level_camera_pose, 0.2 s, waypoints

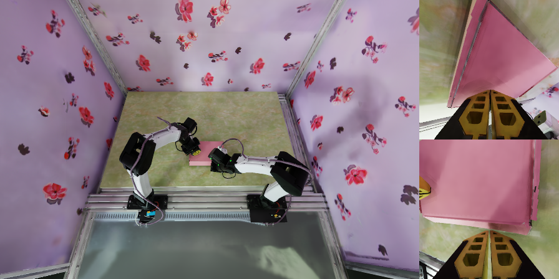R 38 929 356, -31 90 32, 95 32 0, 0. L -62 909 433, 42 90 -8, 82 -34 46, 0. Camera 951, 1 87 50, 100 -1 0
R509732339469590532595532500000 L485727358542590492582466546000

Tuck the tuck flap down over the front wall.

R509732342470588538594533499000 L484728357541591490583468546000
